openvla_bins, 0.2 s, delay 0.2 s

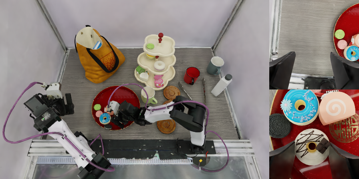R -101 174 979, -71 12 69, 32 -82 47, 60. L -350 80 823, -5 -34 94, 100 -8 2, 71. Camera 961, -2 -50 -87

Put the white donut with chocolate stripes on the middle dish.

147 116 111 125 127 118 139 128 128 128 128 128 128 212
